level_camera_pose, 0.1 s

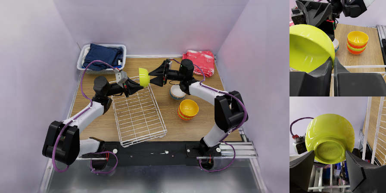R 36 592 459, -98 3 20, 2 100 -5, 58. L -17 591 396, 97 -8 24, 24 -2 -97, 5. Camera 855, 0 87 49, 100 0 0
R509648365402503520502600495058 L496648349597492524524498403005

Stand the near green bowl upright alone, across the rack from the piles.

R509649365402503520503600497046 L496648349597491523523498403000
